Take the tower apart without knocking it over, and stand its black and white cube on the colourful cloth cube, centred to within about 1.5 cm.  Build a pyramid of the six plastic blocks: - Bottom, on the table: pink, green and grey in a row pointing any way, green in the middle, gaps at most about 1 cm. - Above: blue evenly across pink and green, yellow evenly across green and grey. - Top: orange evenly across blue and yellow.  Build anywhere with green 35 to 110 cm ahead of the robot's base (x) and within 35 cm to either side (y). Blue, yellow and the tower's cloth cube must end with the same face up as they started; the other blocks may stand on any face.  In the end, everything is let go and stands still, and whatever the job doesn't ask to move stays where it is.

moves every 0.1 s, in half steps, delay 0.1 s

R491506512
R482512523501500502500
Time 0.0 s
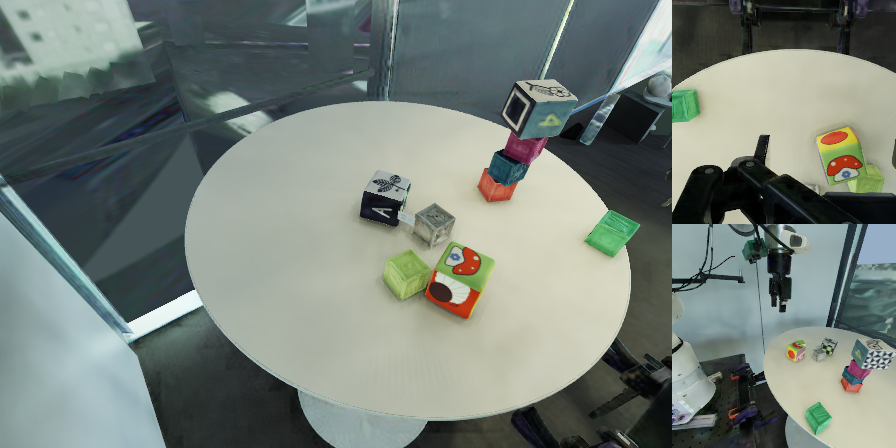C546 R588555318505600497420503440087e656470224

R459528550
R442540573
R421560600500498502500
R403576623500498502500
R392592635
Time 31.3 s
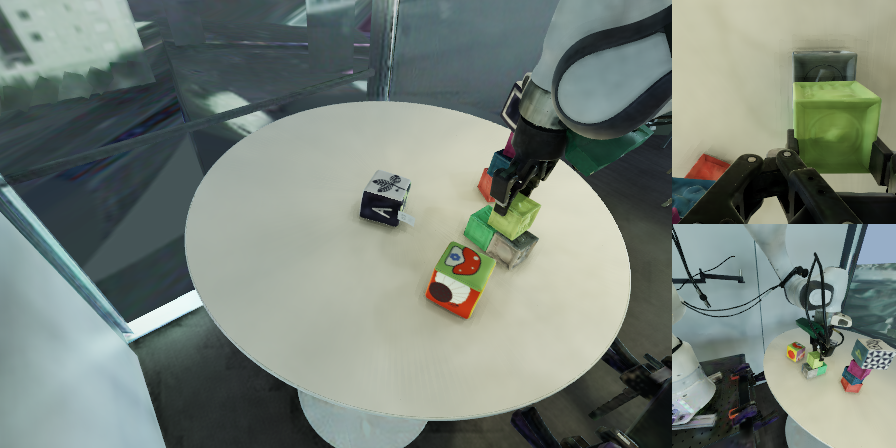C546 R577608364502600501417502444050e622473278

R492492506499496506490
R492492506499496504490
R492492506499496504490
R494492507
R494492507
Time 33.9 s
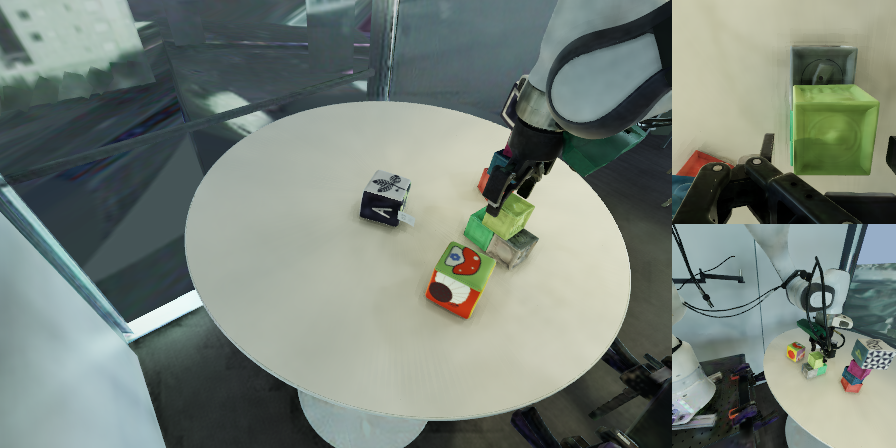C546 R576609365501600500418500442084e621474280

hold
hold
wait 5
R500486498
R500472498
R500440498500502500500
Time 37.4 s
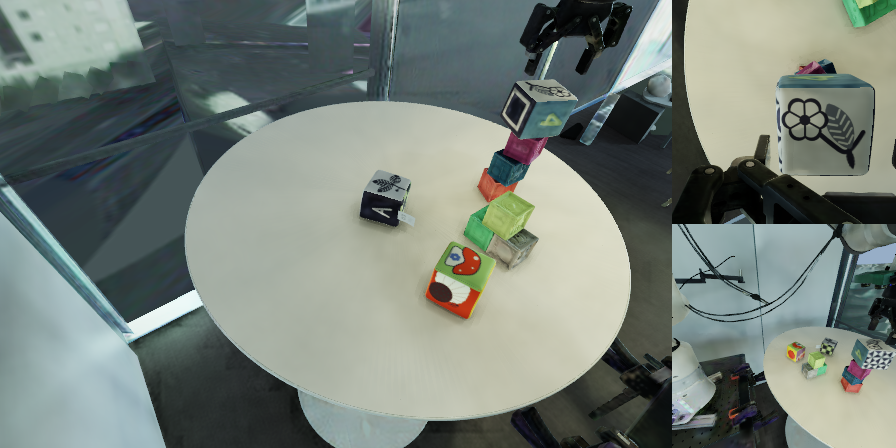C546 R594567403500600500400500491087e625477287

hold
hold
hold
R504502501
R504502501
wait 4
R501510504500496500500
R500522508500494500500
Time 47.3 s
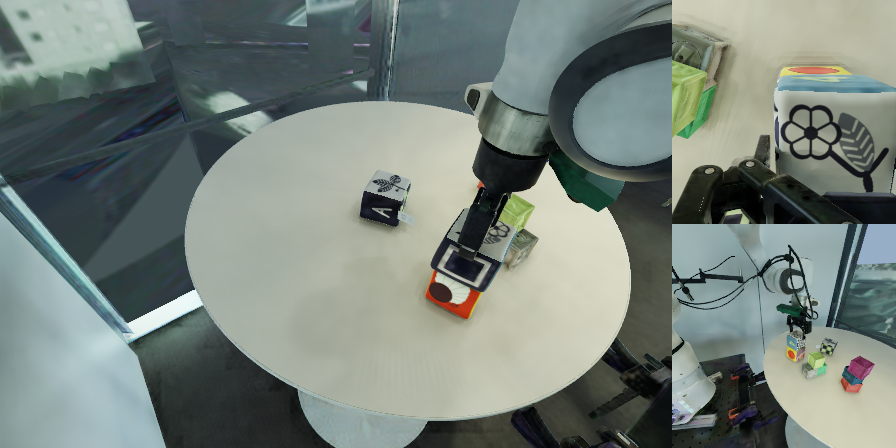C546 R552599336500600500444500417087e623468264

R526386531498504500500
R548376559
R572398593496508499500
R589424618496510499500
R595456629494512499500
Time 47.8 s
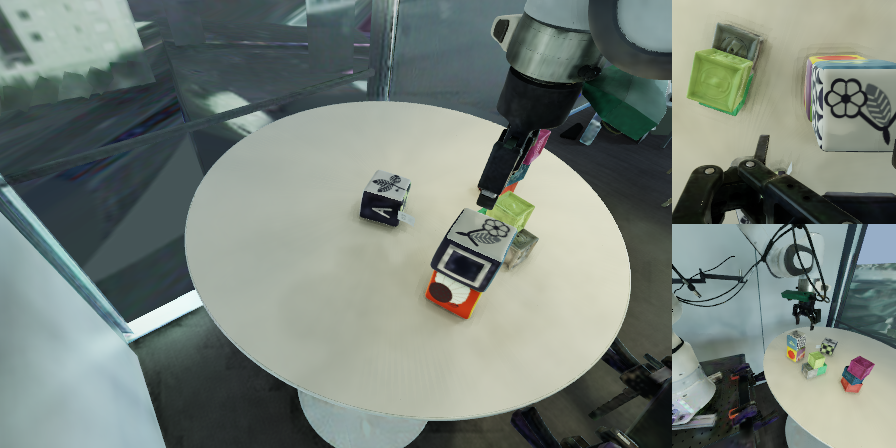C546 R558582346499600502441502419087e628467261

R592478633494510499500
R587498638492510498500
R580508640492510498500
R576518639492510498500
R572522638492510498500
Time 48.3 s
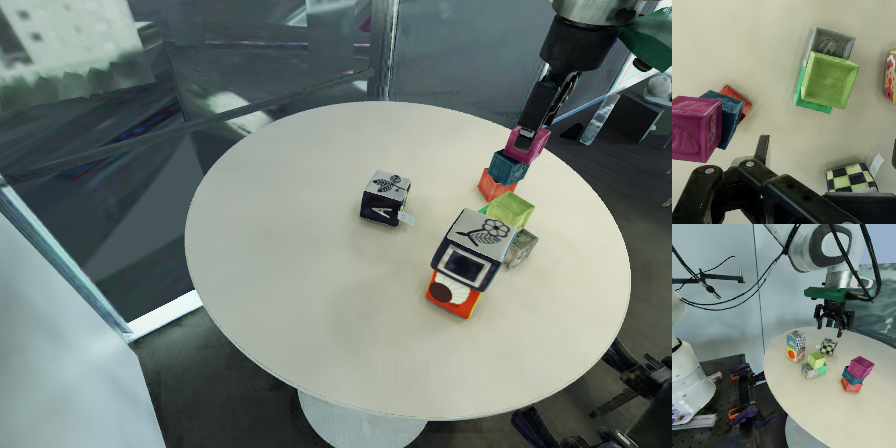C546 R578578372500600504434502425087e629469269

R563526626492508500500
R553526615492508500500
R537528597491506502500
R526528580491504502500
R511526558491502502500
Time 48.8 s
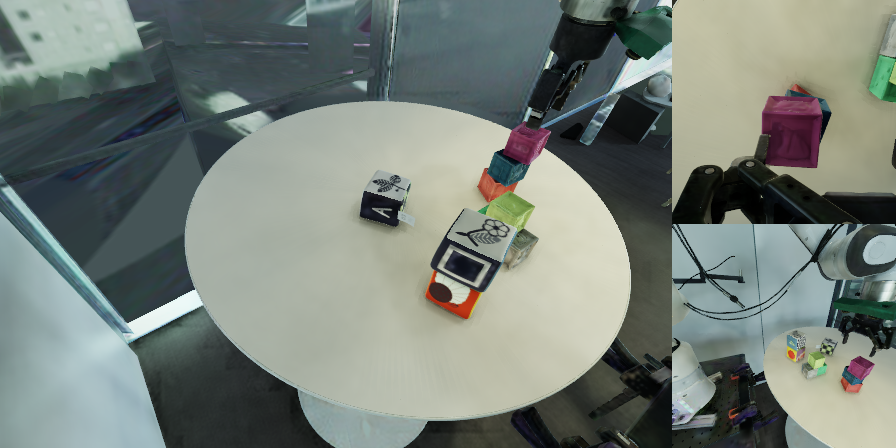C546 R593584394502600503430504429087e626475284

R503524540493500503500
R493512523493498504500
R488502509493498504500
R486494505495498505500
R487490501495498505500
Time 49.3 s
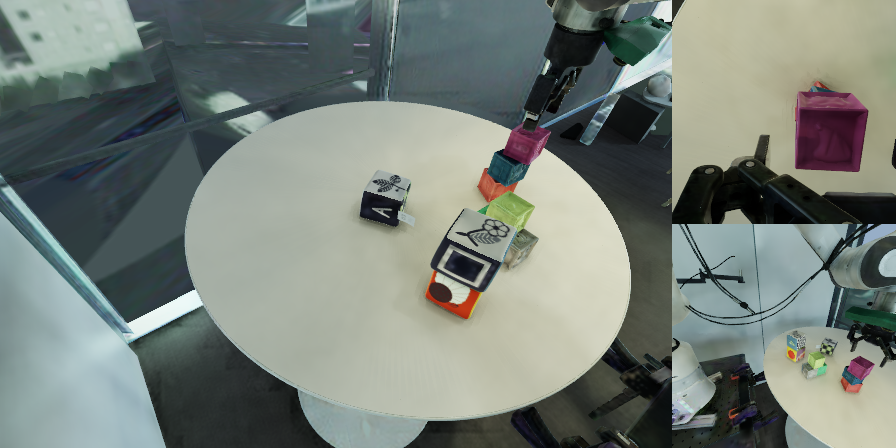C546 R596588400502600502429503430087e625479290

R488490499495500505500
R488492499493500504500
R490494500
R494498501
R496502501
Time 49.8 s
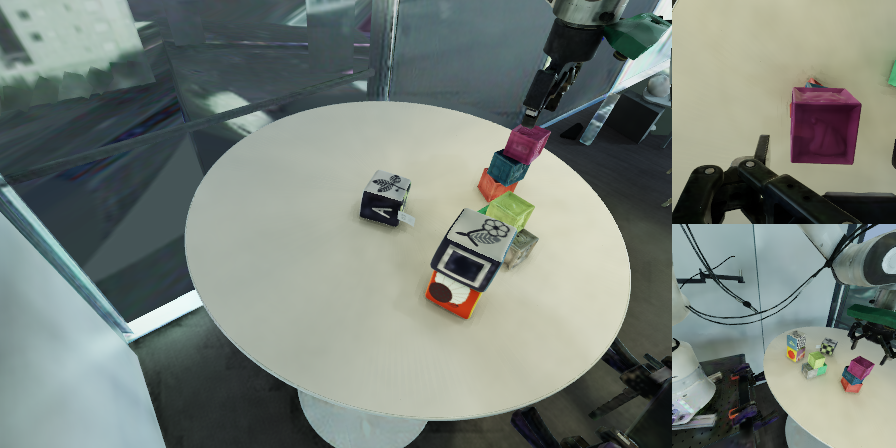C546 R594587400500600500429500429087e624479291

hold
hold
hold
hold
hold
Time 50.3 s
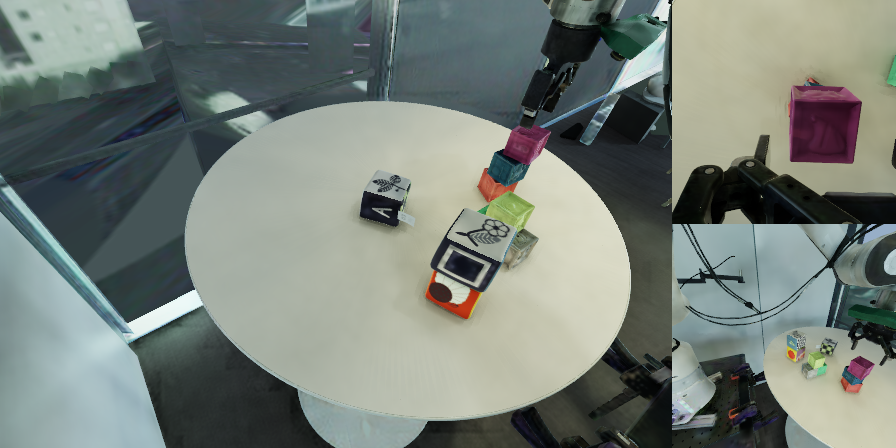C546 R594588400500600499429499429087e624480292

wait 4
R502516500
R502534500502502500500
R502560500
R503582503
R501570504
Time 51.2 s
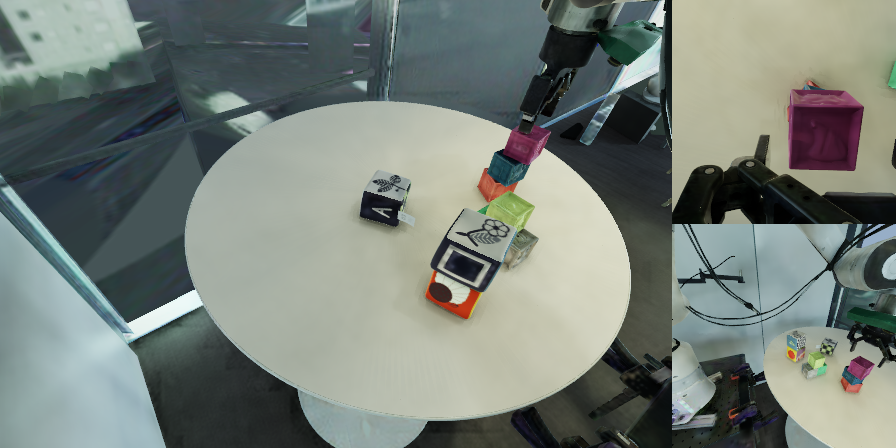C546 R594593400500600498429499430087e623481293

R501548506
R499524506504502501460
R499506506506502501460
R498500508506502501460
R498500508506502501460
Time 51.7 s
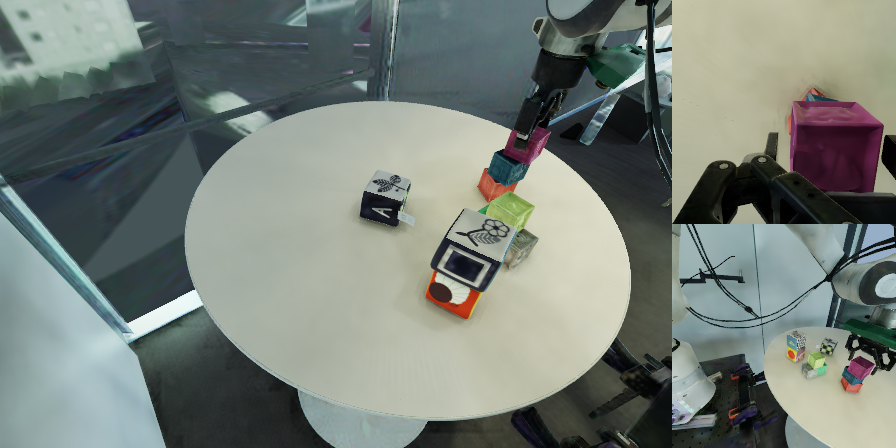C546 R595598400501600498429499430071e622483295

R499502504504502501460
R500502500502502500460
R501504496502502500460
R501504496502502500460
R501504496500502500460
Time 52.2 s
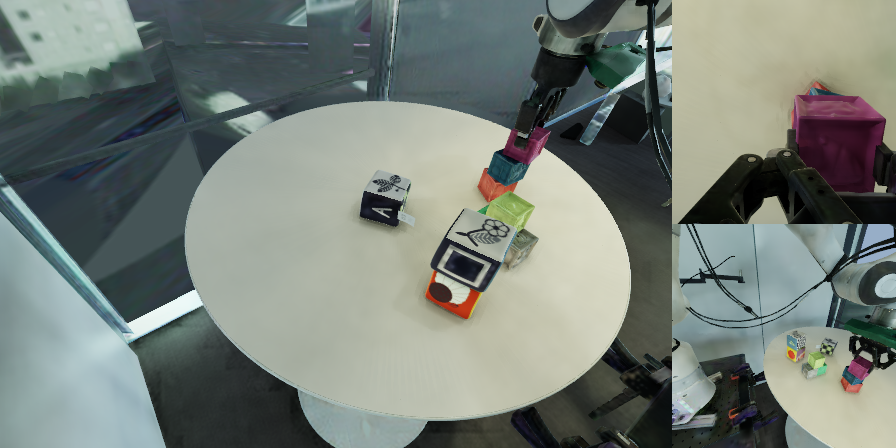C546 R594598401500600500429500430050e622483295

R501504496
R500504498
R500504498
hold
R500490498
R500476498
R497444495
R493414494
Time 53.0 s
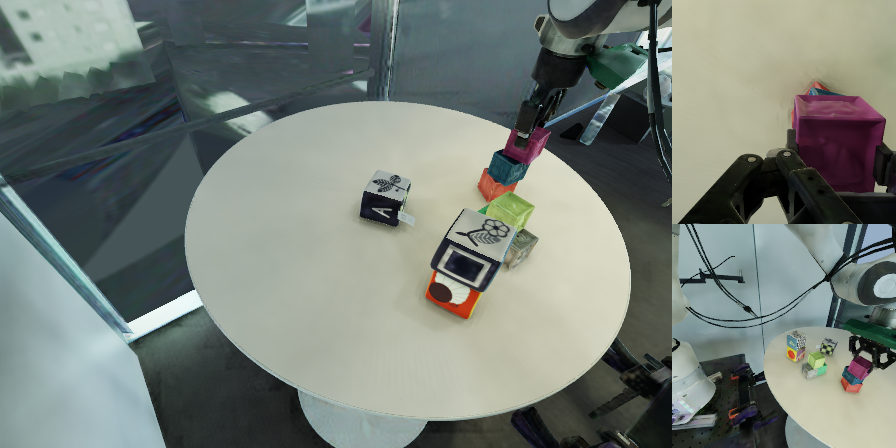C546 R594598401500600500428500431050e622482294

R450410476498504500490
R409416458498506500490
R374460443497510497490
R357500435497512495490
R371552439497514493490
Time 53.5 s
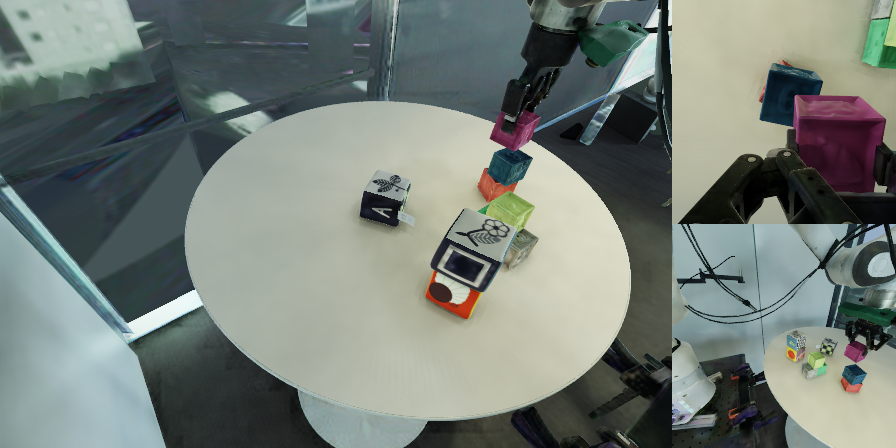C546 R580588396497600501425499434050e621480290

R391586447497514493490
R424614472499514494490
R451628490501512494490
R484620498501508496490
R502606499
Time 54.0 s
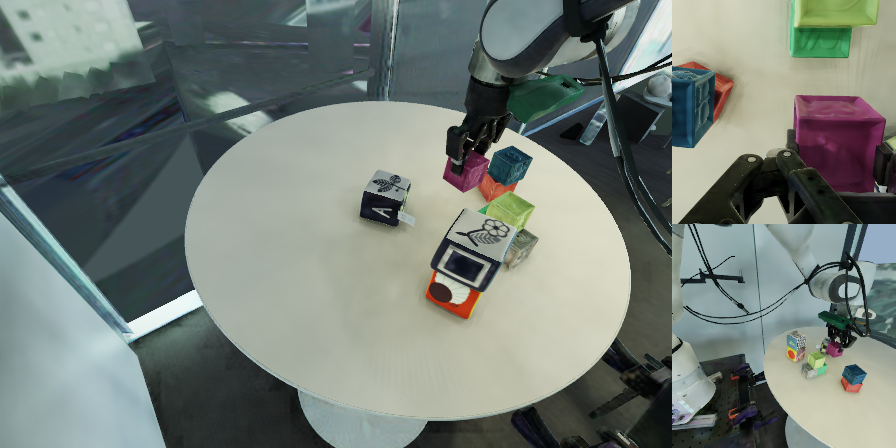C546 R561606385499600499419499442050e613483291

R514582495
R514562491
R512540495
R507524496
R501510502
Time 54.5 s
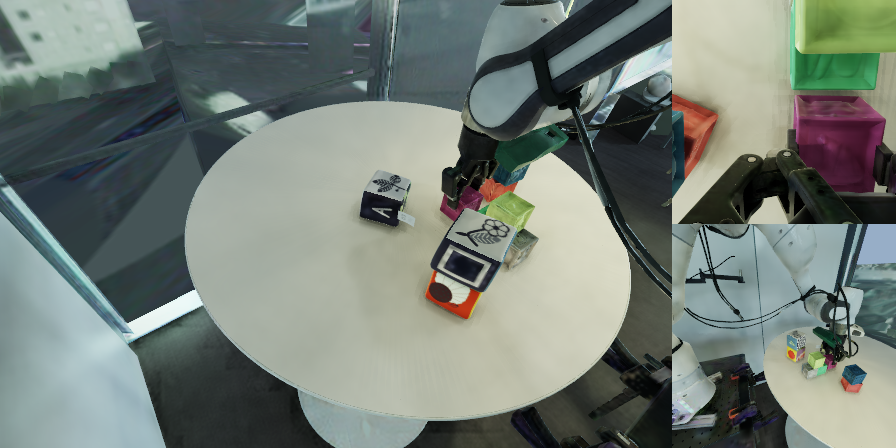C546 R564623381500600499418500443050e610488296

R499500506
R498494510
R496494509
R496494509
R496494509
R496494509
R496494509
R498494508
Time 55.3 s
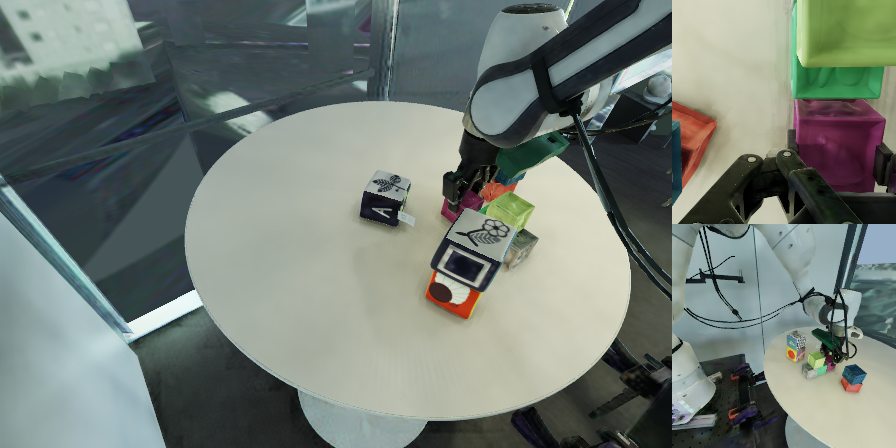C546 R564623381500600500418500443050e610489296

R499496506
hold
hold
hold
R501502496
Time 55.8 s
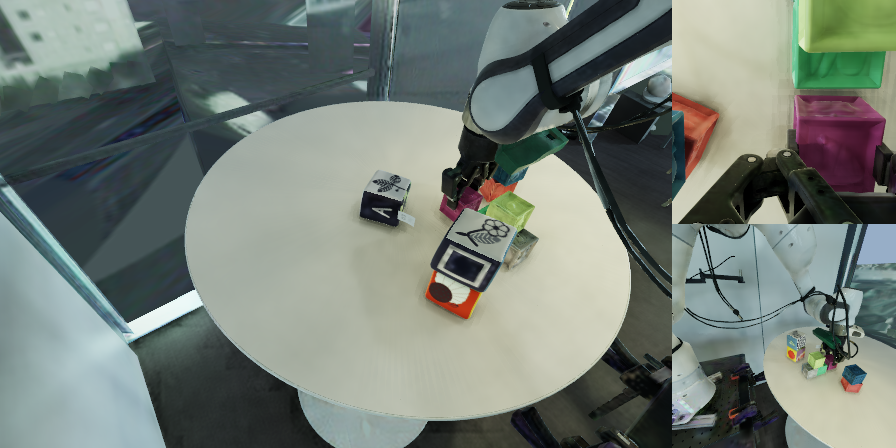C546 R564623382500600500418500443050e610489296

R503502497
R502502499
hold
hold
hold
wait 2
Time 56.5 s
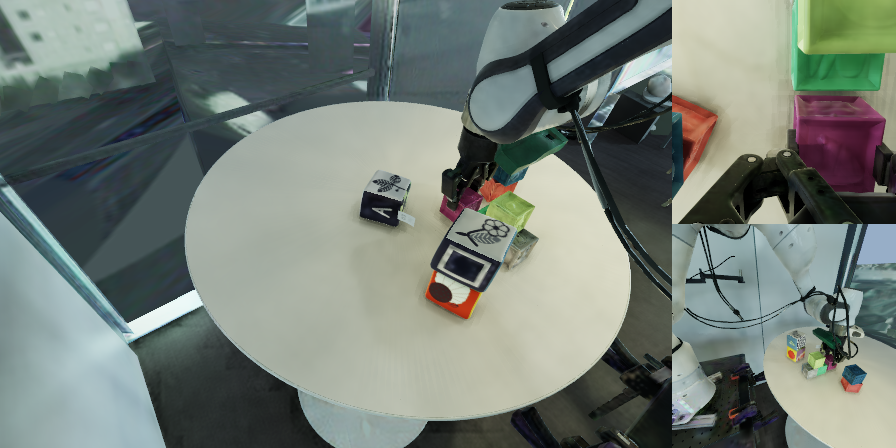C546 R564623382500600499418500443050e610489296

hold
R506502493
R509502488
R511506486
R512508484
R511508486
R509508490
R506506491
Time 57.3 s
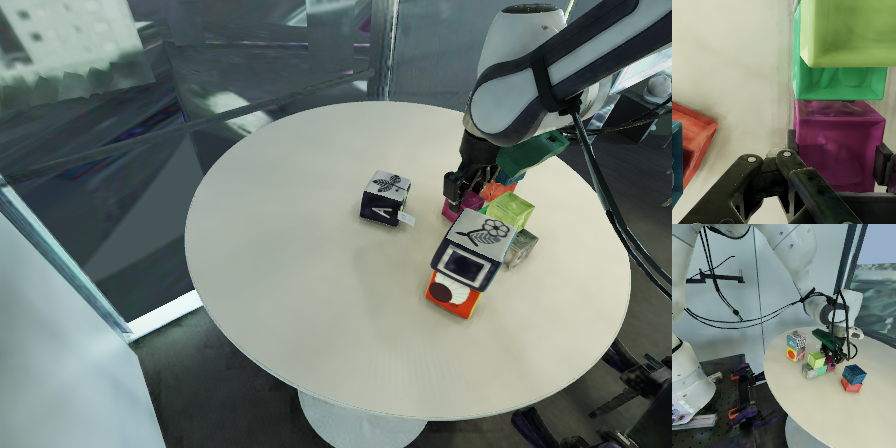C546 R565624381500600499418500442050e610489296

R504504493
R503502495
R503502495
R503502495
R503500497
hold
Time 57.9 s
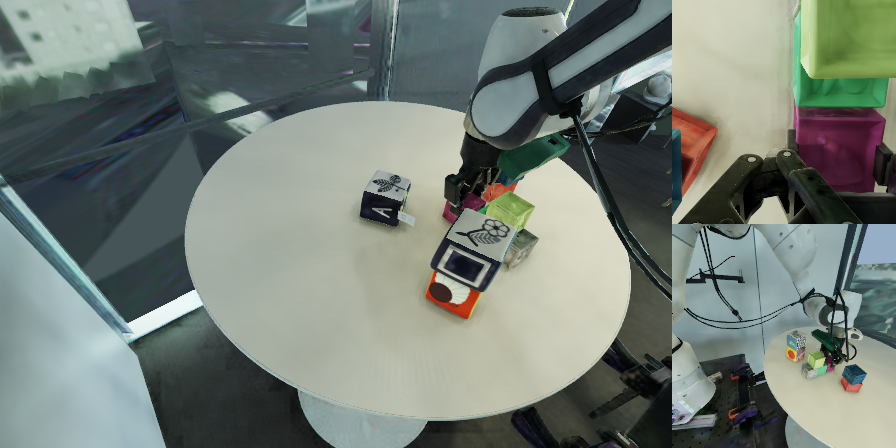C546 R565625381501600498418500442050e610489296

R500496498
R500494498
R500494498
R500492498
R500494498
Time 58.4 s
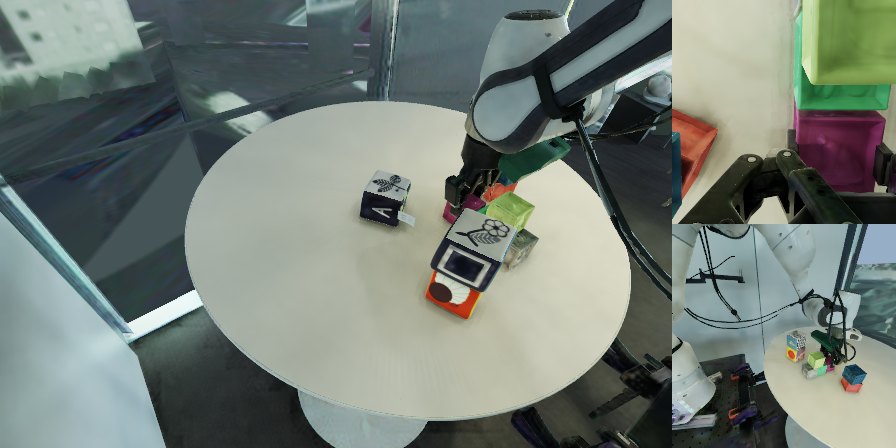C546 R565625380500600500418500442050e610489296

R500496498
hold
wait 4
R498506500
R498508500
R498508500500500500537
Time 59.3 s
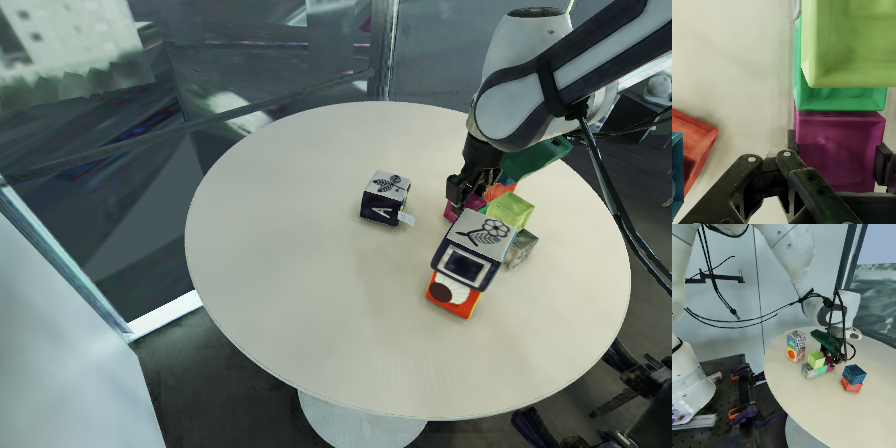C546 R566624380500600500418500442050e610488296

R498508501500500500537
R497506503500500500537
R497506503500500500532
R497506503500500500523
R497506503500500500515
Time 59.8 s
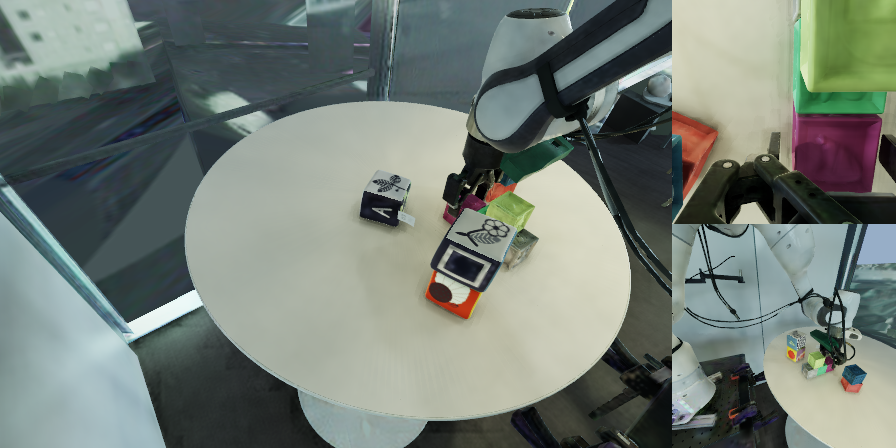C546 R566624380500600499418500442081e610488296

R497506503500500500506
R497506503
R497506503
R497504505
R497504505
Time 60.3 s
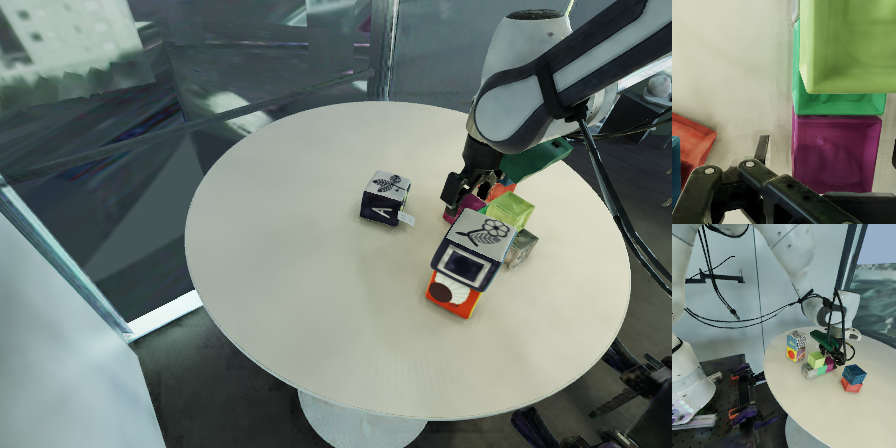C546 R566625380500600499418500442087e610488296

R497502505
R497500503
hold
R500484502
R500468500
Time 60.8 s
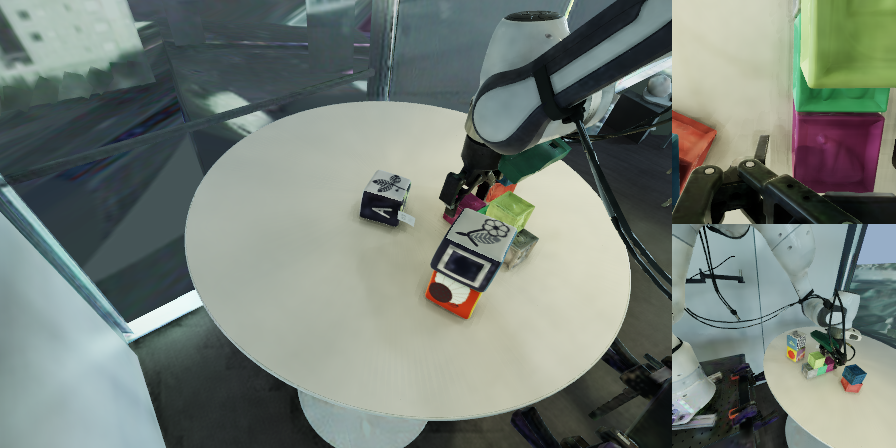C546 R565625380500600500418500442087e610488296

R500432498
R503398495
R517354496499502498500
R533324500497506497500
R573334521497508497500
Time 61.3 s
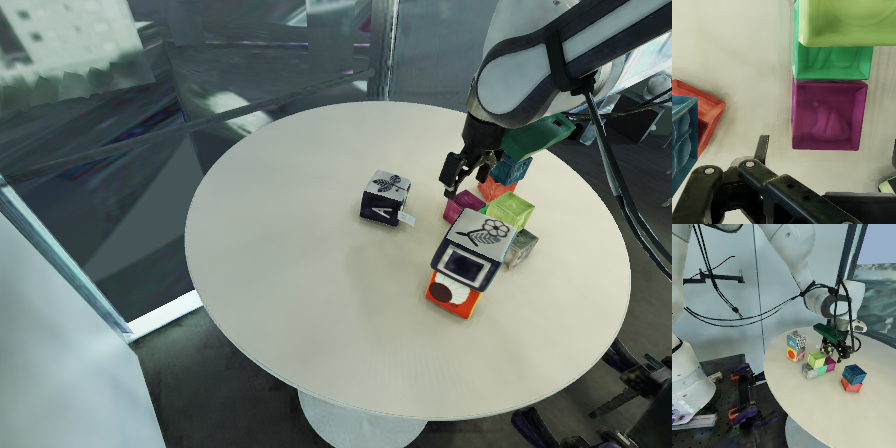C546 R564610384499600501419500442087e613484293

R605356543497512497500
R626418559497510497500
R630474566495508497500
R610520555493506496500
R584546543492504498500
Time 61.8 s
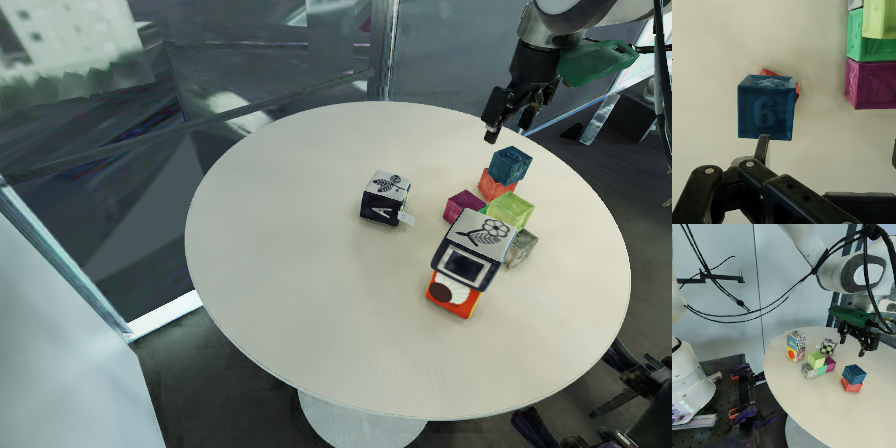C546 R584593396500600503415501447087e620480290

R549554528492504498500
R523550518494502501500
R506530510
R499514506
R497500503
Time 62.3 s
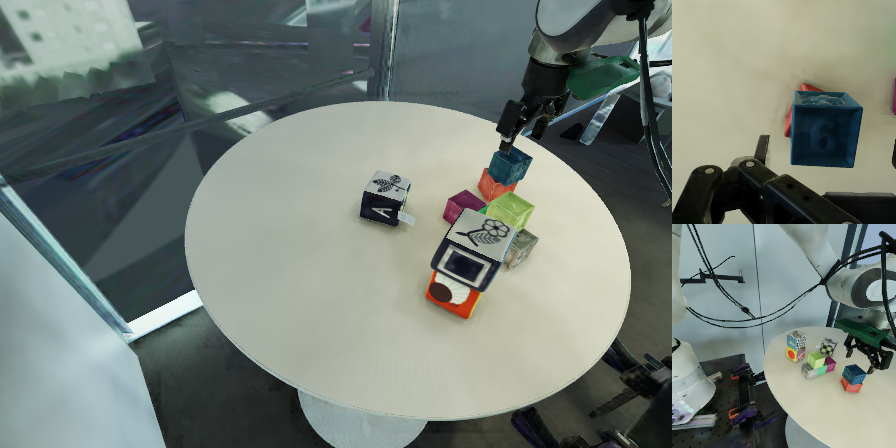C546 R591601399502600500415502448087e621483295

R497494503
R498494501
R498496500
hold
hold
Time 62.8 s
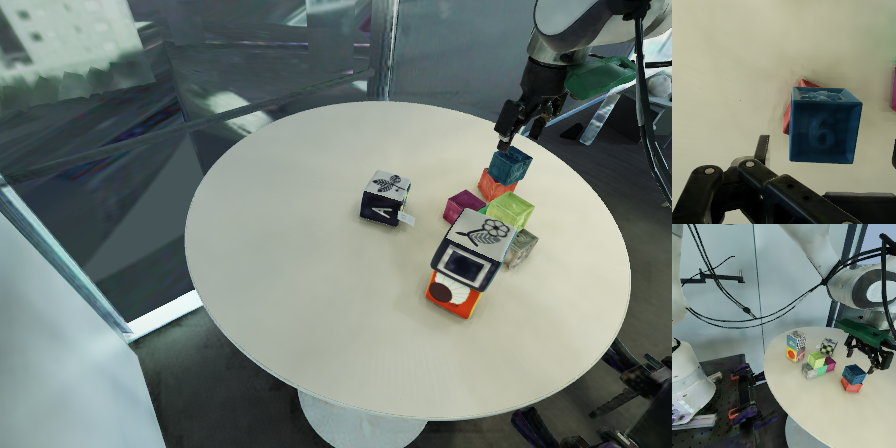C546 R590601400501600500415501448087e620484295

hold
hold
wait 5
R500516498500502500500
R500536500500506500500
R500562500500506500500
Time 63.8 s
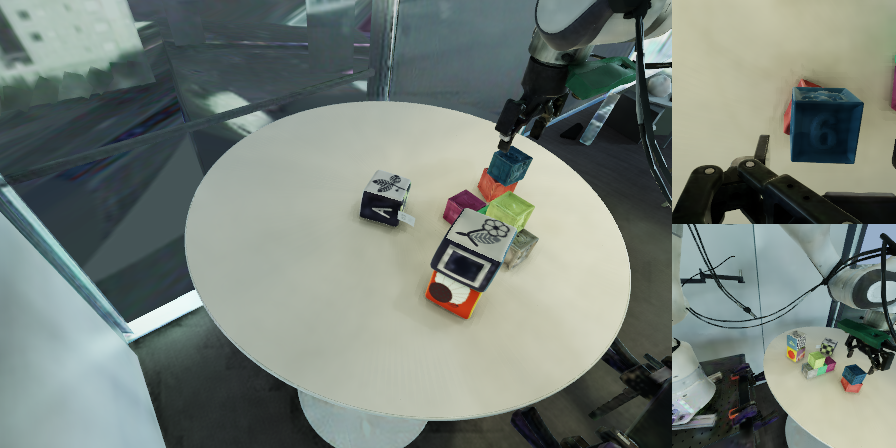C546 R591602400500600500414500448087e620484296

R500584502500508500500
R499570504502506499500
R499548504502506499500
R499524506504506499460
R497506505504506501460
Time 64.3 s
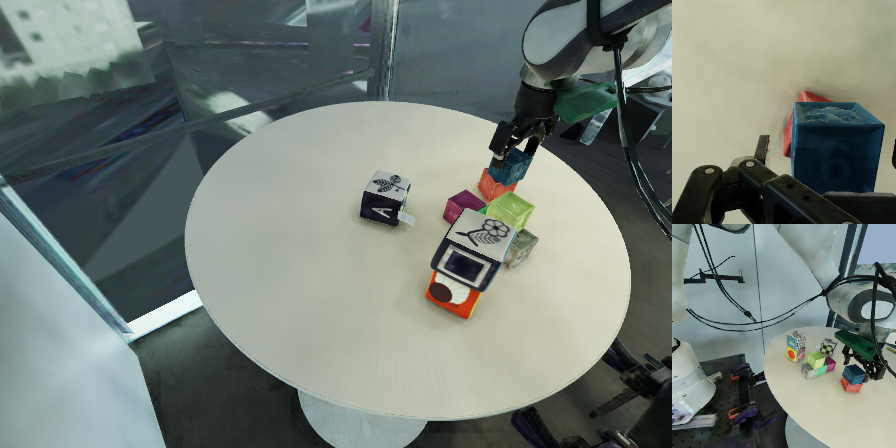C546 R591612399501600498414499449086e619487299

R495500505504506501460
R497500505504506501460
R497500503504504501460
R498502500502502500460
R498504500502502500460
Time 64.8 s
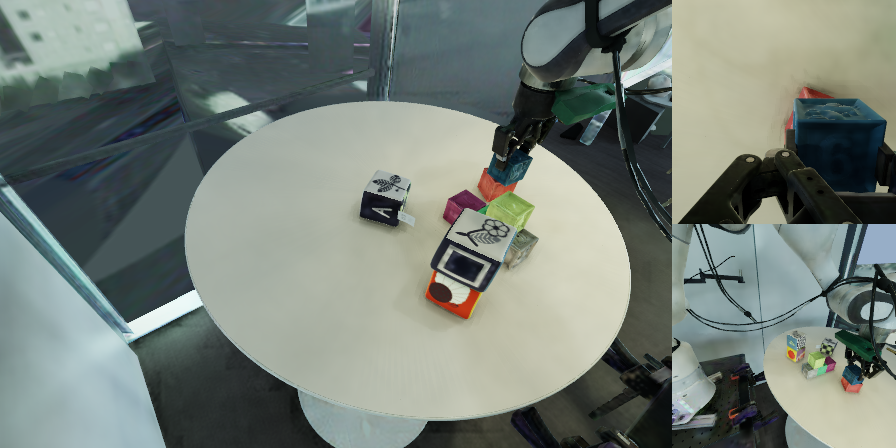C546 R591612400500600499413500451051e619488300

R499504498500500500460
R499504496500500500460
R499504496
R499504496
R499502496
R499502496
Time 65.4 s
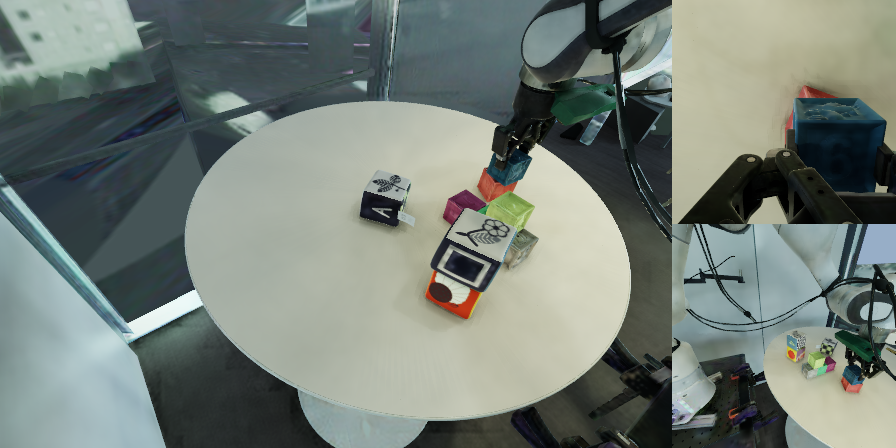C546 R590612400500600500412500452050e619487298

R499486496
R499470496
R494434492
R491398488498498500490
R453386454499492498490
R418386423497488497490
R389422398497484495490
R378456383497482495490
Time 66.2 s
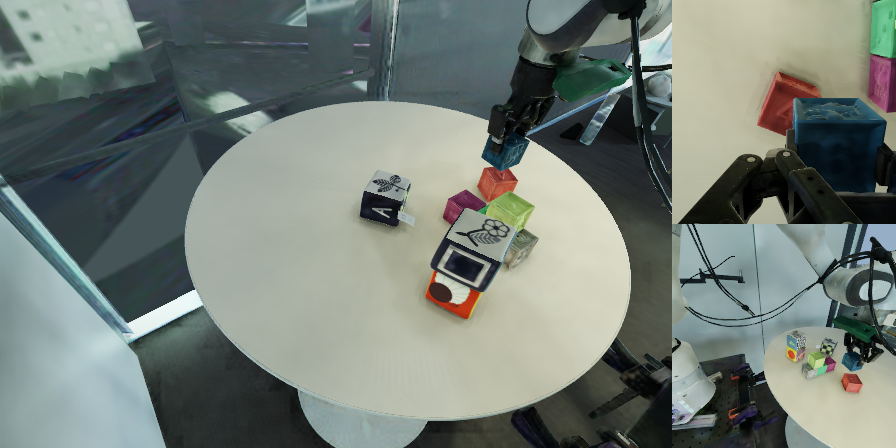C546 R578597394497600501415499448050e619482293

R413506397497486493490
R452542417497490493490
R498560448499496494490
R526564469
R532550485
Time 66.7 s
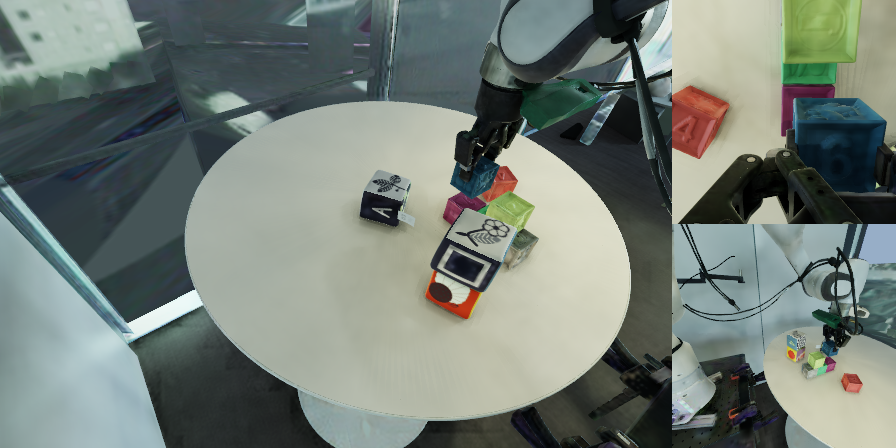C546 R565604377499600499418498443050e616479286

R528538494
R519518505
R514504511
R511494515
R510492517
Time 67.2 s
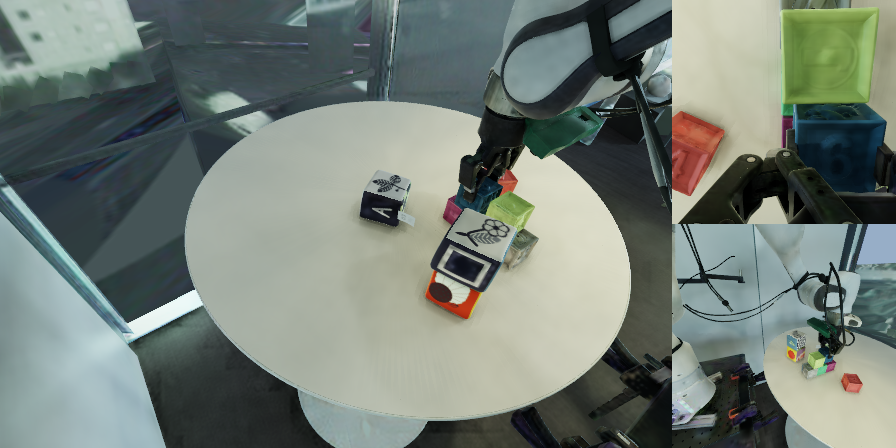C546 R567610374499600499418499443050e616480287

R510492517
R509492514
R505492512
R502494509
R499496504
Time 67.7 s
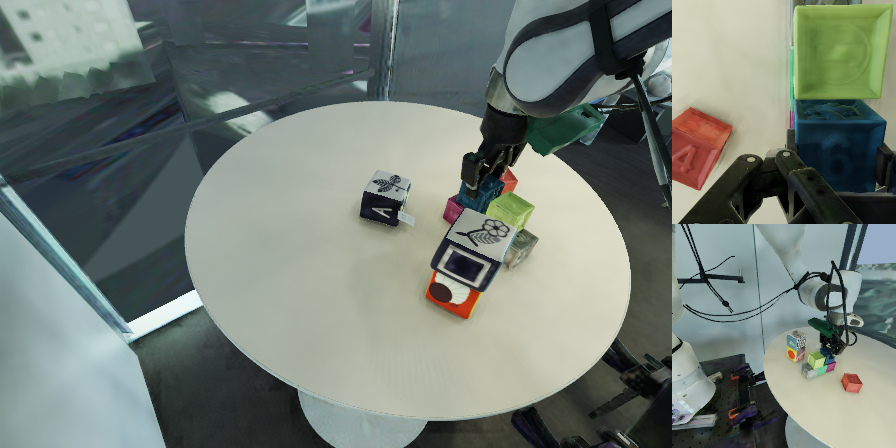C546 R568609376500600500418500443050e616479287

hold
hold
R501502496
R501502496
R501502496
hold
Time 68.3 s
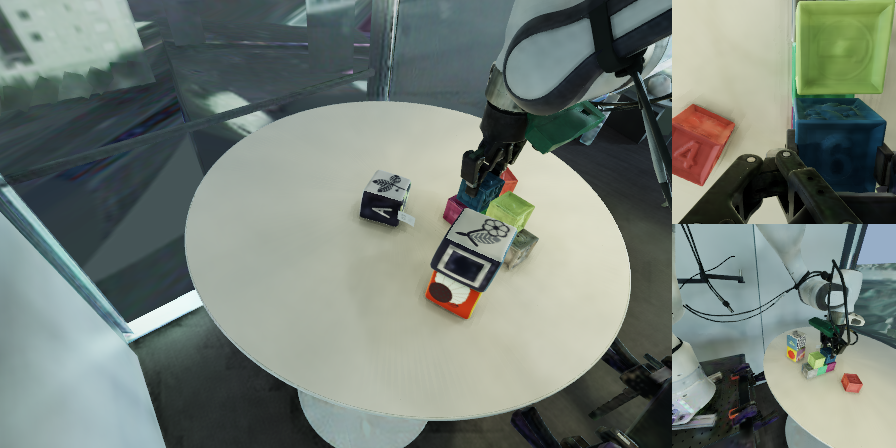C546 R568609377500600500418500443050e616479287

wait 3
R503502495
R507504489
R510506486
R510510484
R510512486
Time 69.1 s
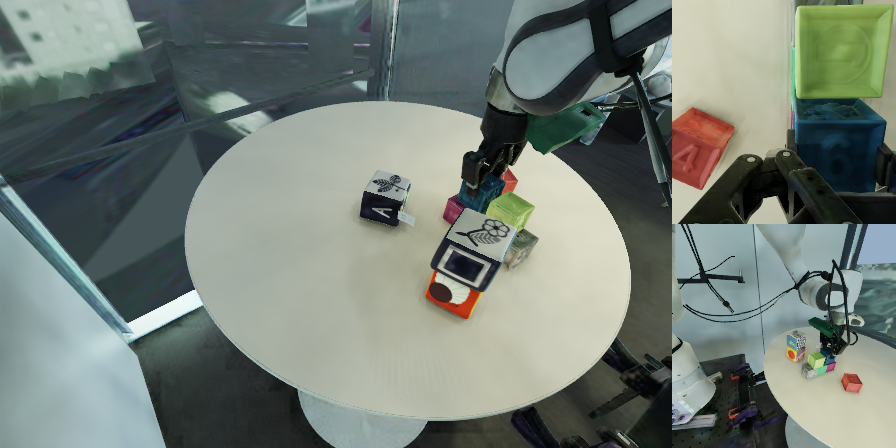C546 R569609376501600499418500443050e616480287

R509512488
R506510491
R503506495
R503504497
R503502497
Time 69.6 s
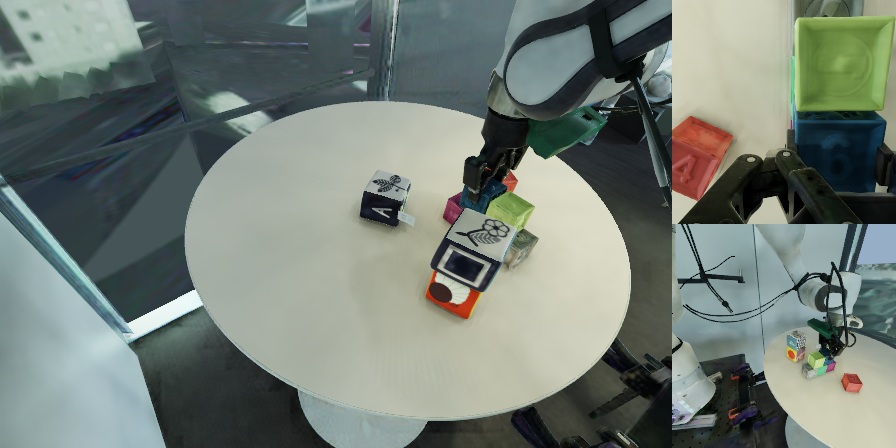C546 R569611374501600498418500443050e616480287

R503502497
hold
hold
hold
R500496498
R500494498
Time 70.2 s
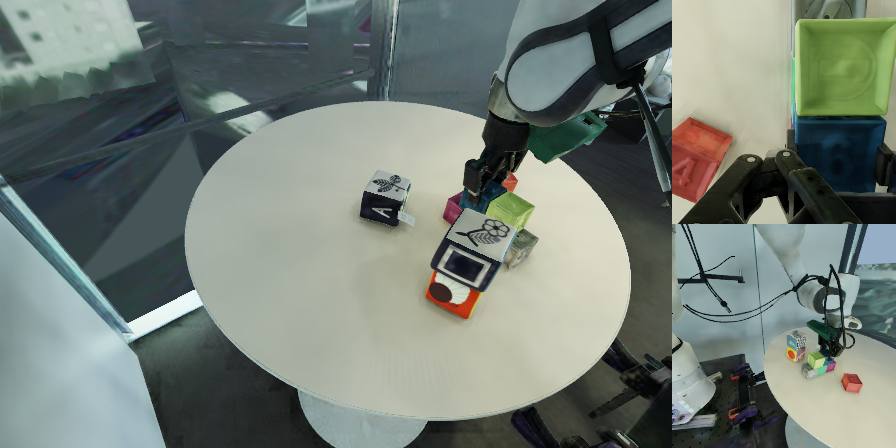C546 R569612374501600500418500443050e616480287

R500494498
R500494498
hold
hold
hold
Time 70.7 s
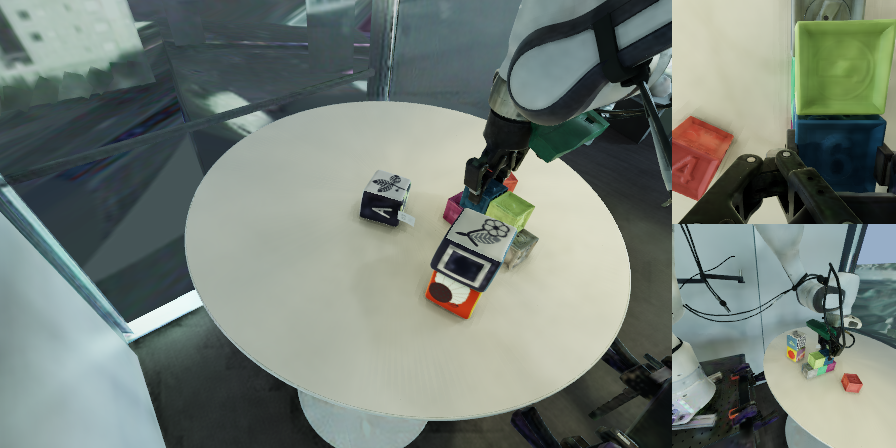C546 R569611374500600500418500443050e616479287

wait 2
R500506500
R500508500
R500508500500500500537
R500508502500500500537
R500506502500500500537
R499506504500500500531
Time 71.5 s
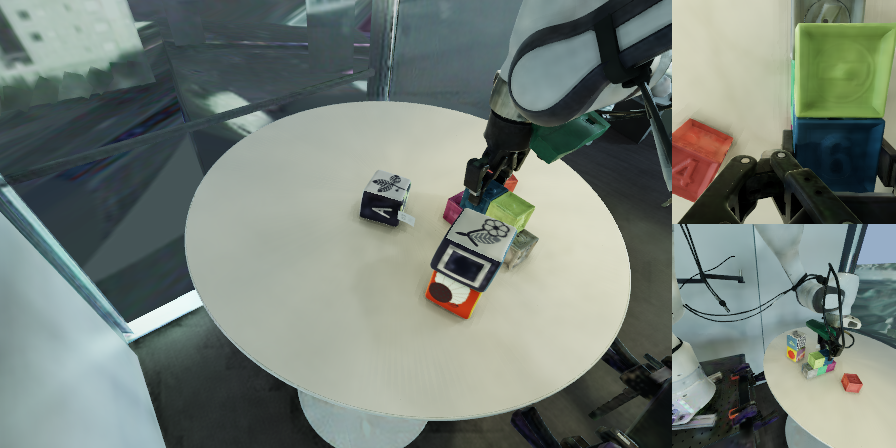C546 R570611374501600500418500443060e616479286

R499506504500500500522
R499506504500500500514
R497506503500500500505
R497506503
R497506503
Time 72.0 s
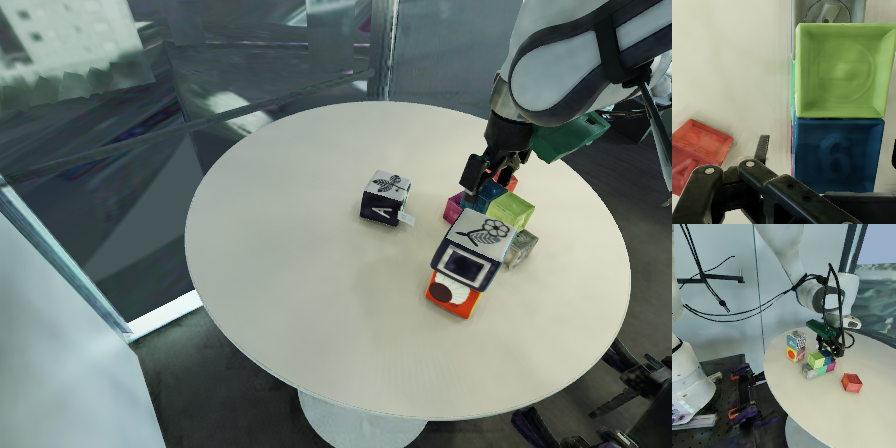C546 R570611374501600500418500443087e616479287

R497504503
R497502503
R497500503
hold
R497498503
